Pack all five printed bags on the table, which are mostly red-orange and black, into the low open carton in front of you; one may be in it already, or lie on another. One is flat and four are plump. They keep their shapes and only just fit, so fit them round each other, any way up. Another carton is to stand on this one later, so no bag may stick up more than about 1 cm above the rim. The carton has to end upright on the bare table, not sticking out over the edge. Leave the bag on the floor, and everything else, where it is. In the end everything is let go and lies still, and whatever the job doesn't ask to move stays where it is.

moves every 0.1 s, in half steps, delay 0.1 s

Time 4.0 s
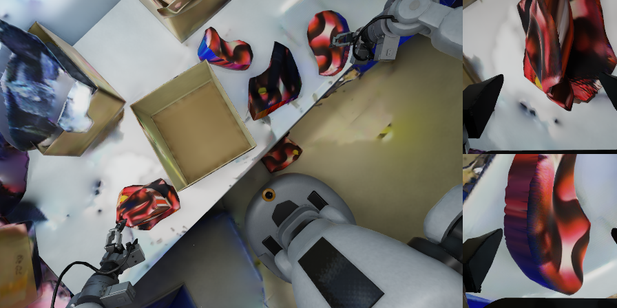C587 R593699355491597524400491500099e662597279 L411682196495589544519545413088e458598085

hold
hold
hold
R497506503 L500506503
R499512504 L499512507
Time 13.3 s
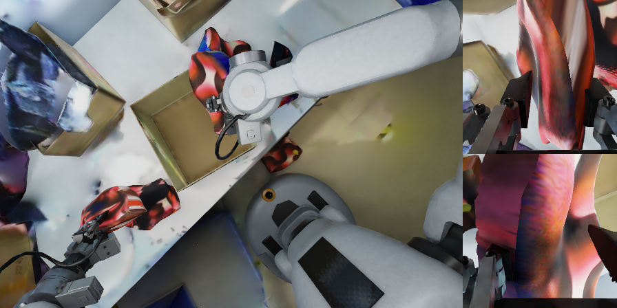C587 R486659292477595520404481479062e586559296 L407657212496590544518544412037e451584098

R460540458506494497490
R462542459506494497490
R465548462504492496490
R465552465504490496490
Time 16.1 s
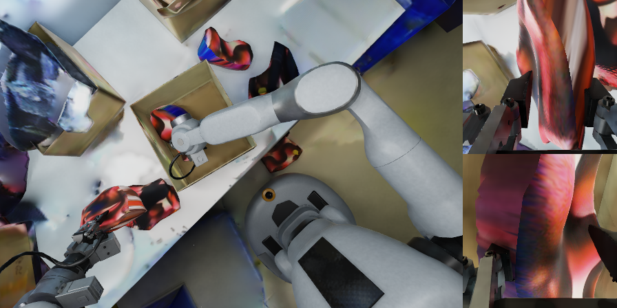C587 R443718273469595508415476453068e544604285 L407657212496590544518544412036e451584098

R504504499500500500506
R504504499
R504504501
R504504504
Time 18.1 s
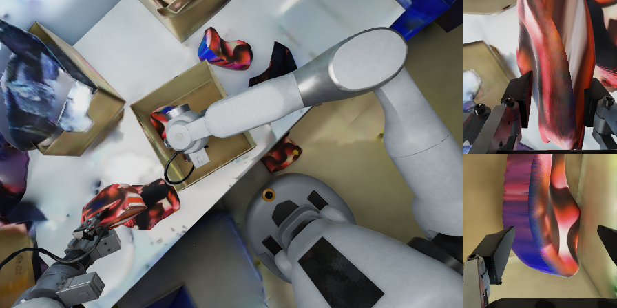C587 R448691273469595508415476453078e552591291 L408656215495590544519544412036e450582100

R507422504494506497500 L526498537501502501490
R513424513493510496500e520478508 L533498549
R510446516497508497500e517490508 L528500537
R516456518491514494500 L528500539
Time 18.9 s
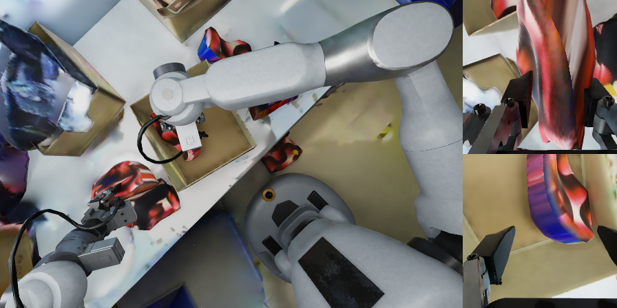C587 R457671280480598501405481475078e559583294 L418654233493589545517546413036e446574112

R533476558484536490500e517472503 L536500561
R533480558486536492500e517468503 L534500559
R536482569489536492500 L531500559
R538492566489536492506 L533502561
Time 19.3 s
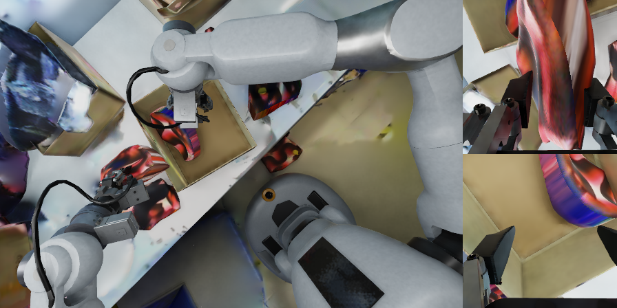C587 R464667291486599494401486501078e563580295 L425654246494589545516545412036e443570124

R533496564487538493506 L533500561500502500490
R533502561489538494506e516488504 L533502561
R531502562489538494500e517484503 L530502561
R533502569490538496500 L531504559
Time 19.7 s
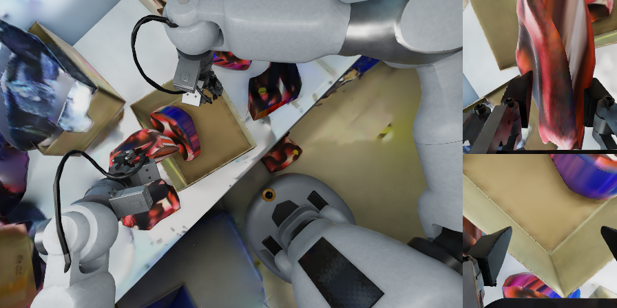C587 R470667302488599488404492528084e567580297 L432654258494589545515545412036e442567136

R531506568490540499500 L531502559
R531512565490540499500 L533504561500502500490
R527516561490538499500e514500506 L531504562
R527516561490538499505e513498504 L530504561
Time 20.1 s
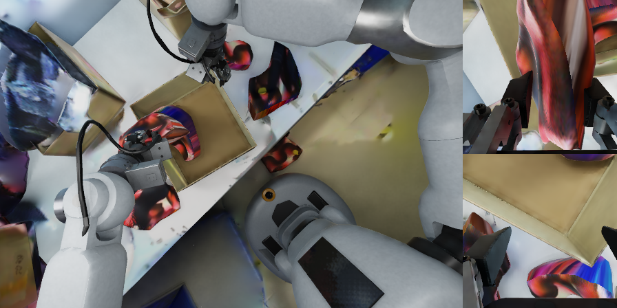C587 R476668315486598484415496553085e571581299 L439654270494589545514545412036e443566148

R530516569493540499505 L530504561
R527518566493540501505 L531506559503502500490
R526524562493538501500 L533506561
R524526558493538504500 L533508558
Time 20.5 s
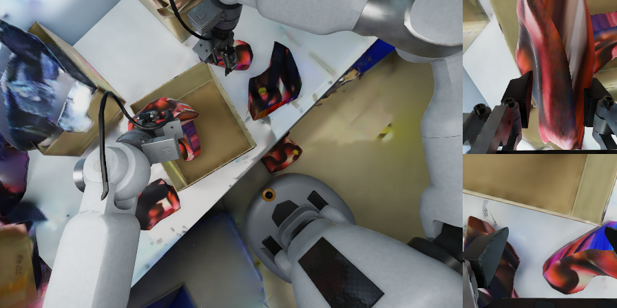C587 R482672328481597483433500574090e575583301 L446655282495589546513546412036e444566161

R521524558493540504500 L533506561501502499490
R523526556493540504500e521512507 L533508561
R519526555494538506500e520510506 L533508561503502500490
R527532561496538504500 L533508558503504500490
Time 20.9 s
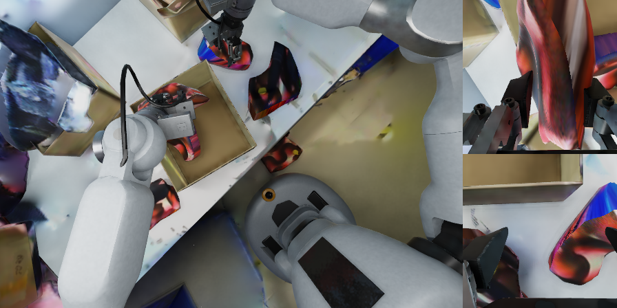C587 R486677339474595485456502590090e579587302 L453656295496589546512546412036e447567172

R526534559494538506500 L531510554
R514520531496522504500 L519506532
R509516525499520504500 L514504525503502500490
R503514528497524506500 L510504524
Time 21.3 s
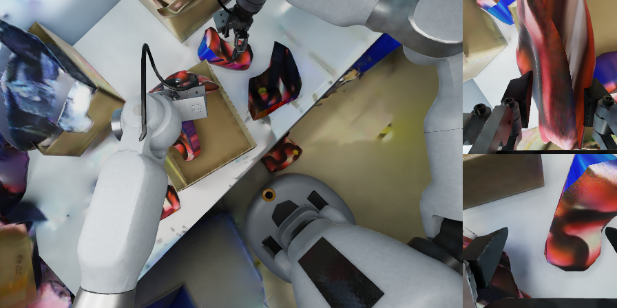C587 R490683349468594489476503597090e583591304 L459657303497588547510547413036e450569181

R513520527496522504500 L516508524
R510516524496518504500 L511506517
R506512520499514504500e503496500 L503504511e494518506
R504510518499512504500e500492500 L503502508501500499490e494520503
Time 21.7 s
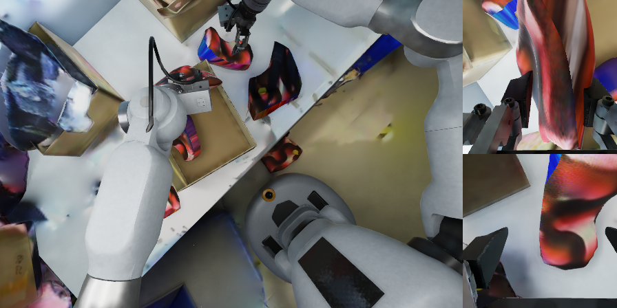C587 R492686354464593492490505599090e586593304 L461658307497588548510548413036e451570184

R509508517500510500500 L504504507
R503504511500508500500 L499502504
R501504507499506501500 L501502504
R501504507500506503500 L503502503
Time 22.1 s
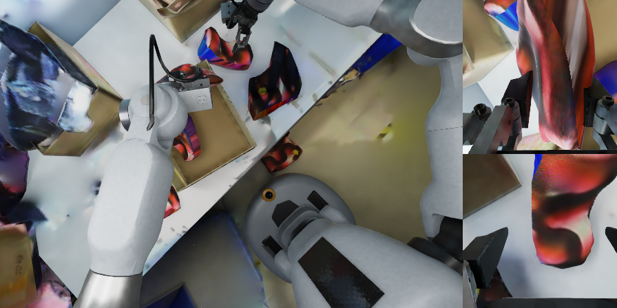C587 R493688356463593494497505600090e586593304 L462658308497588548510548413036e451572185

R501504510500508503500 L503502503
R501504504e496490499
R499502501e490488499 Le493516499
R501502507500502500500 Le493518499
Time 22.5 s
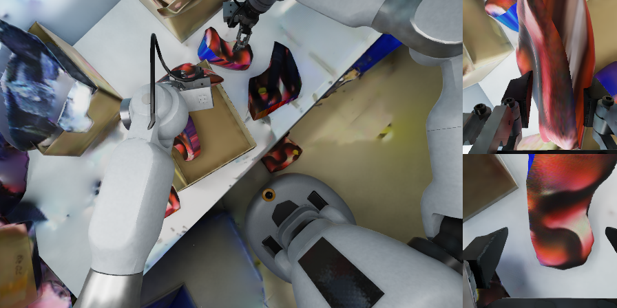C587 R494689358461592495501506600090e587593304 L462658309497587548510548413036e451572185

R496498504 L500504500
R497498500
R494498497
R494498497
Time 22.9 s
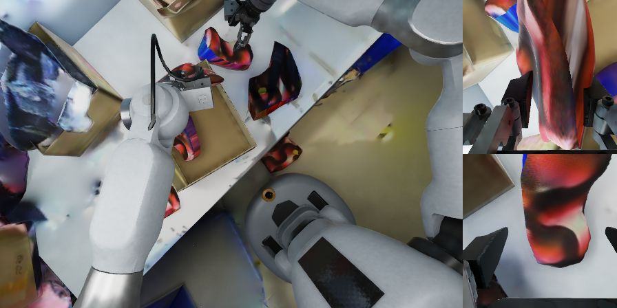C587 R495690359461592496502506600090e587593304 L462658309497587548510548413036e450574185

R494496497
R494498497
R497498497
hold
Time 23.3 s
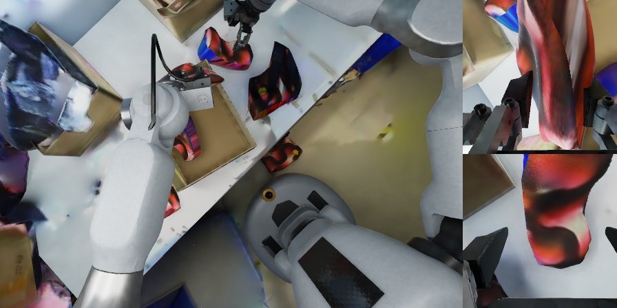C587 R494689359461592495502506600090e586593304 L462658309497587548510548413036e450574185

hold
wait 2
R497506500 L500506497500502500490
R494512500 L500514494
R487530499 L503530489500504500490
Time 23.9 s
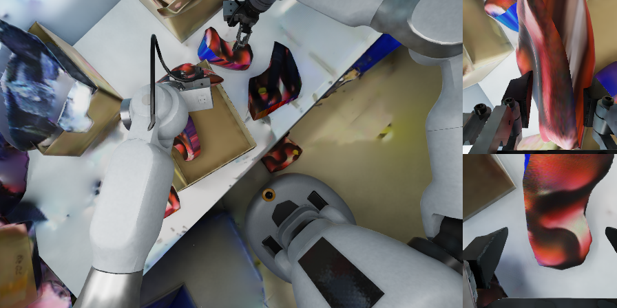C587 R494690358461592495502506600090e586593304 L462659309497587549510549413036e450575185

R483544497 L508546483499504501490
R480556497 L506560480
R479558499e455528489 L506566483499504501490
R479556501e453528487 L500572486
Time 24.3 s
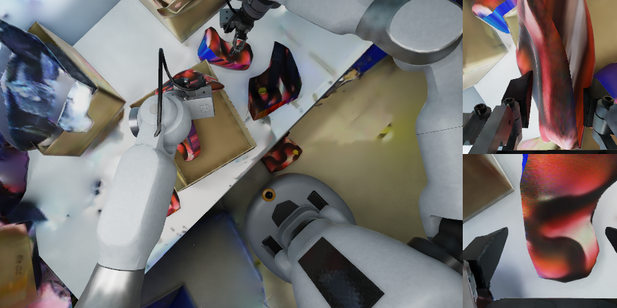C587 R489698357460592495502507600090e581598303 L462667306497587549508549413036e448578184

R487556504 L501572490
R490548504 L503572494e493548507
R490540501 L500570497e494550509
R493526501 L503570503
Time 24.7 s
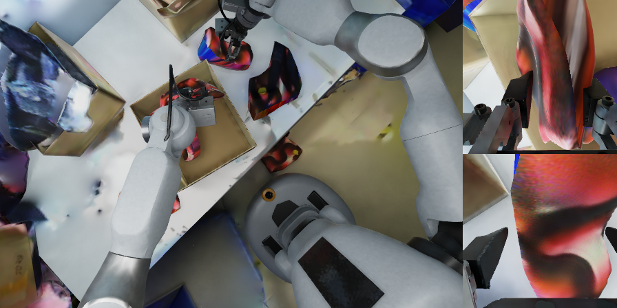C587 R486707357461592495502506600090e573604301 L461681305497587548507548413036e447585185

R496518501 L501566507
R499508501500500500460 L507568510
R499504499500500500460 L506568511
R500502500500500500460e493490499 L503566508
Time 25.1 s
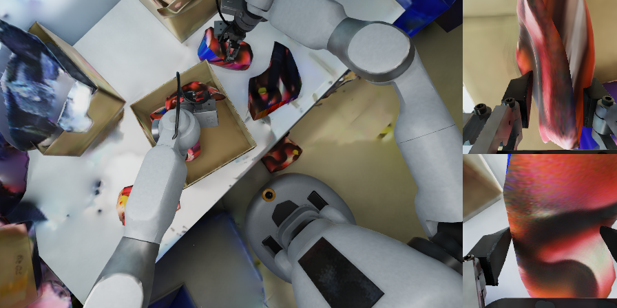C587 R485710357461592495502506600072e570607300 L462694307497587549507549413036e448594188

R500502500500500500460e490488499 L501562507
R504502504503498497460 L497552506
R504502504503498497460 L499544504
R501502501501500499460 L499532504e504528504
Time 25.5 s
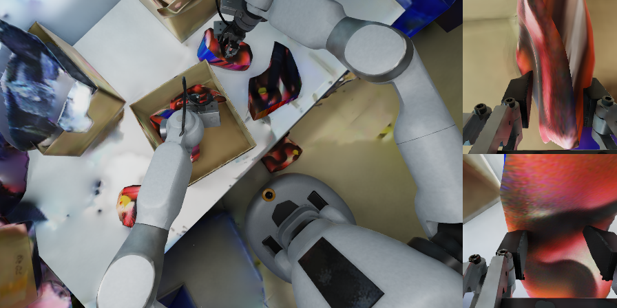C587 R485710357461592495502506600051e569605299 L462705308498588548507548413035e449600192

R501502499500500500460 L500526503e503524503
L501516504
L501510504
R501494499 L503510500500500500517
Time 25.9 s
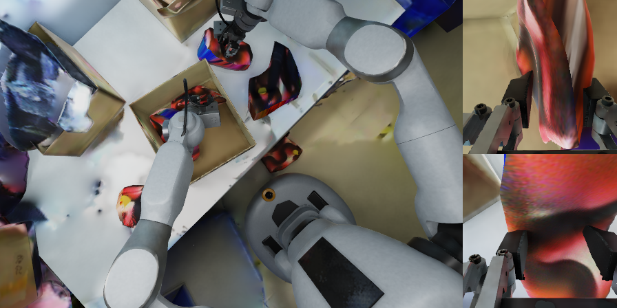C587 R485710357461592495502506600051e569605300 L462709309497587548507548413035e450604192

R501488499 L504508499500500500517
R501468501 L504508499500500500515
R501448504e510450507 L504504499500502500505
R504428501504498501490e521430510 L504502499
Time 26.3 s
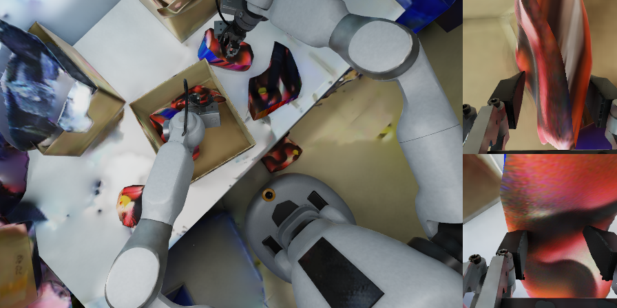C587 R485707356461592495501507600051e571602300 L462710309497587549507549413050e450605192

R511424497507494499490 L504504499
R510440493504494499490 L504502499
R510442484504490499490 L504498496
R517438480506488497490 L503494494
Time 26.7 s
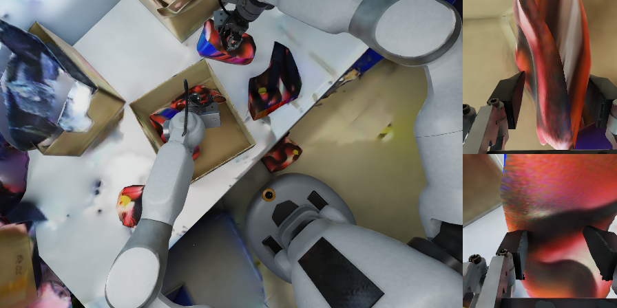C587 R487695356462593496498503600051e576589302 L462710309497587549507549413051e450605192

R517428483504488499490 L500490494
R517428474504484499490 L499480490
R523432469504480496490 L500470486
R520430466506480497490e524432487 L501464484
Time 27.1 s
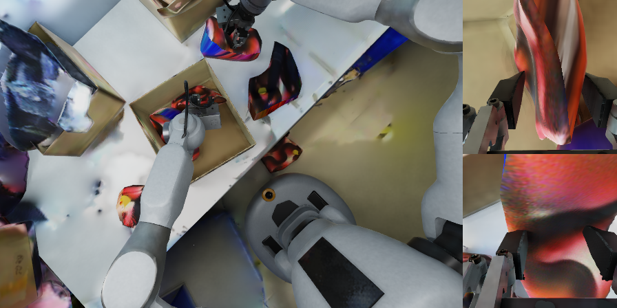C587 R492682351465594496488500599051e582578301 L462708307497587549507549413051e449603190

R520424455506474497490e523426483 L504442476
R527418442503466494490 L504420467
R521422433503464494490 L503398472500498500500
R514430432503466494490 L507394473
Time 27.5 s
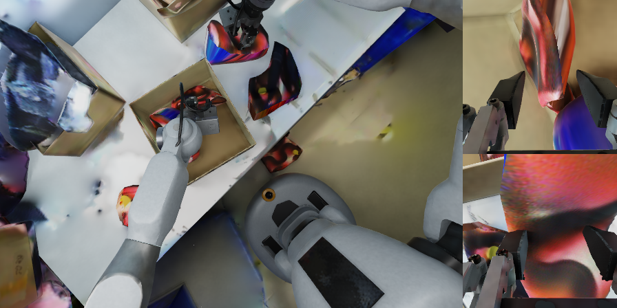C587 R497668342470595492468498595051e586565298 L462697301497588548508548413051e445595184

R507448434501470496490 L498404476500496497500
R501460442500474497490 L487420476499490496500
R500472452499480499490 L486440480500490497500
R496476453500482500490 L479446476499484496500
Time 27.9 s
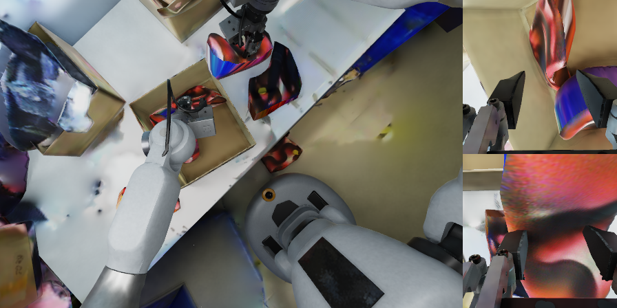C587 R499659330475596487450499587051e589557295 L460680296496588547513547413051e443586177

R493476448500480500490 L469450463496478493500
R491480455499484499490 L470456473499482493500
R486482452497486500490 L466464469499480490500
R484482445499484501490 L460470458496474487500
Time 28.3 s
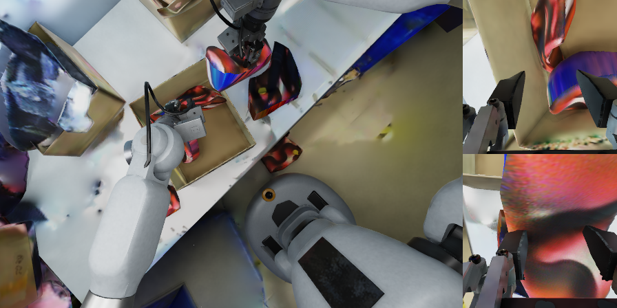C587 R498656321478596484441500581051e589553293 L454671290495589545526544414051e442582171

R487484453499486501490 L465474470497480492500
R483486452499486501490 L469478472499482490500
R479490442499486501490 L462482459497478486500
R470492428497484503490e493498499 L443484452497472483506e493486453
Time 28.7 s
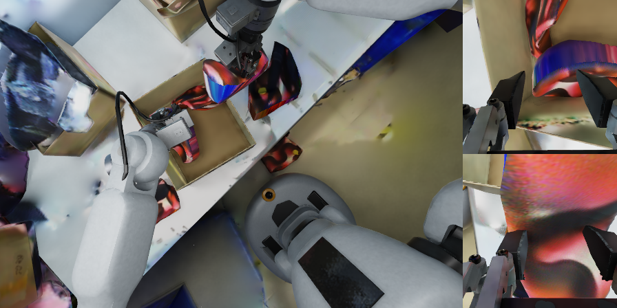C587 R496654312480596481434501575051e588552292 L448668283496591541543539418051e440581164

R467494431496486504490e492502500 L446486455499472482506e496486456
R467500434496488504490 L440496452500472483508
R466502432496490504490 L440502452499472482505
R463502432496490504490 L446512452497474480506
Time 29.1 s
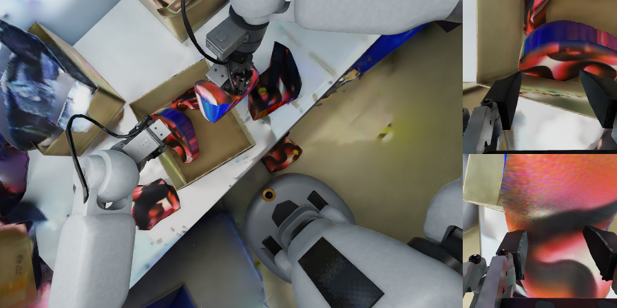C587 R490654299480595477427501569051e585551292 L437666273500592540562531428058e438580154

R463506435496492504490 L447514454500474480500
R462508437496494504490 L447520454501472479506
R462510437496496504490 L448524456501472479505e497504466
R460510438497496506490 L449530458500472480506e500500472
